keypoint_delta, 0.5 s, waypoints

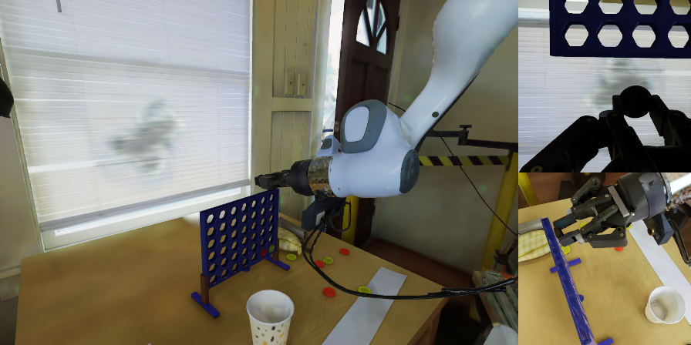R 15 185 654, -67 25 70, -72 3 -70, 31. Camera 479, 0 25 97, 100 -1 0

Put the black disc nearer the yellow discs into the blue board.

R485531507470472479515470522
